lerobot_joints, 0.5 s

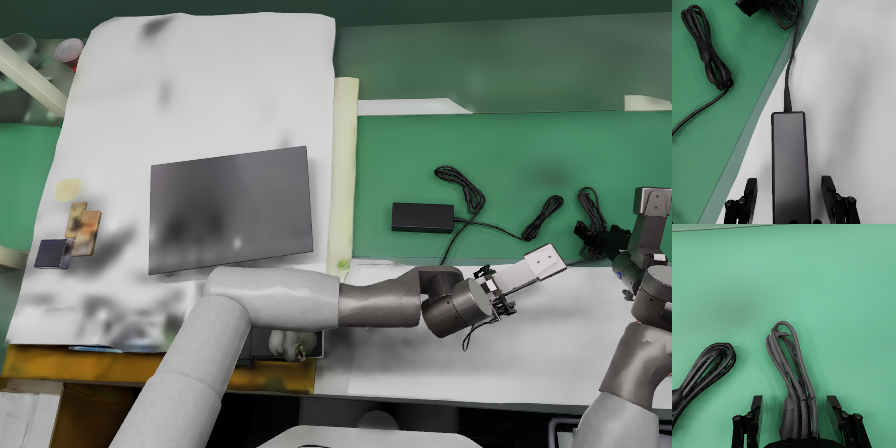R joints -3 14 27 -95 -9 47 30, 459 -456 -16, 70 -7 -71, -11 -99 -1, 61. L joints -57 -4 94 -84 -85 45 37, 321 -238 9, 25 -51 -82, -90 -43 -1, 61. Camera 148 -1 832, 35 11 -93, 4 -99 -10
{"right_j1.pos": -3.5, "right_j2.pos": 13.6, "right_j3.pos": 27.0, "right_j4.pos": -95.0, "right_j5.pos": -9.3, "right_j6.pos": 46.9, "right_j7.pos": 30.1, "right_grip.pos": 86, "left_j1.pos": -56.6, "left_j2.pos": -3.6, "left_j3.pos": 94.2, "left_j4.pos": -84.2, "left_j5.pos": -85.2, "left_j6.pos": 44.8, "left_j7.pos": 36.6, "left_grip.pos": 87}

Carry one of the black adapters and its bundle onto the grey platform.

{"right_j1.pos": -2.8, "right_j2.pos": 14.1, "right_j3.pos": 26.5, "right_j4.pos": -93.3, "right_j5.pos": -9.5, "right_j6.pos": 45.8, "right_j7.pos": 30.0, "right_grip.pos": 28, "left_j1.pos": -56.2, "left_j2.pos": -3.9, "left_j3.pos": 94.5, "left_j4.pos": -83.2, "left_j5.pos": -84.5, "left_j6.pos": 43.9, "left_j7.pos": 35.4, "left_grip.pos": 27}
